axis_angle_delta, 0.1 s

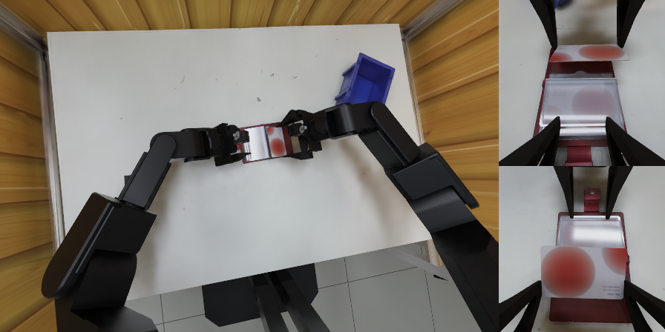R 405 -42 46, -6 64 -76, 100 7 -2, 84. L 408 65 27, 2 -83 -56, -100 -3 0, 47. Camera 320 148 612, 4 -15 -99, -12 -98 14

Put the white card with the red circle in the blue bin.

right position: 0.8 -1.7 1.9; rotation: -0.77 -0.42 -0.48 3.2; gripper: 7.9
left position: 0.1 -0.1 0.2; rotation: -0.76 -0.60 -0.25 0.2; gripper: 4.7
